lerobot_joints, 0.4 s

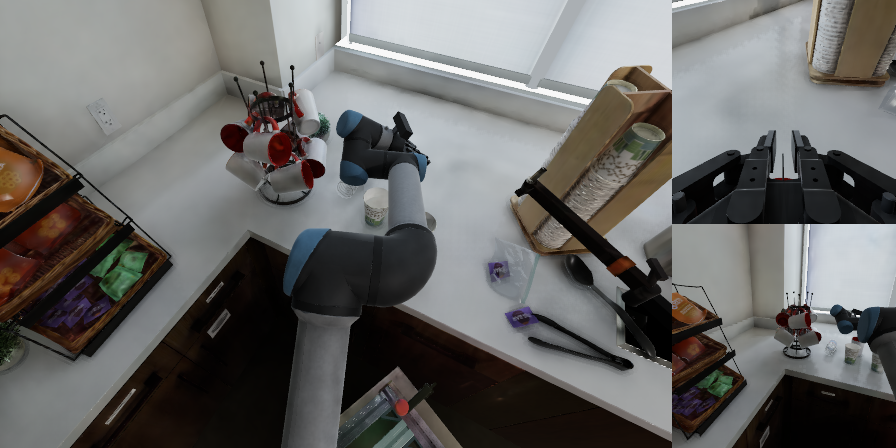R joints -218 -29 45 -128 -146 62, 666 -600 161, -33 -78 -52, -92 38 2, 16. Camera 147 4 817, 52 -30 -80, -49 -87 0
{"j1.pos": -217.6, "j2.pos": -29.2, "j3.pos": 45.1, "j4.pos": -128.2, "j5.pos": -145.6, "j6.pos": 62.3, "grip.pos": 18}

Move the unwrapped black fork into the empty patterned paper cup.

{"j1.pos": -217.0, "j2.pos": -30.2, "j3.pos": 44.8, "j4.pos": -126.2, "j5.pos": -145.8, "j6.pos": 63.2, "grip.pos": 18}
